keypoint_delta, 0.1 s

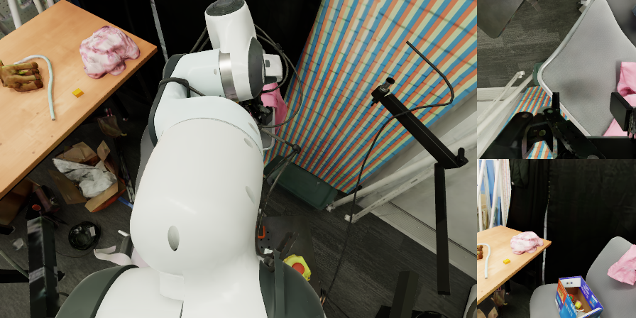R 49 627 414, 21 98 -4, -70 18 70, 56. Camera 832, 1 90 43, 100 -1 0

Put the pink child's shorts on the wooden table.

R511500539493501499519495508
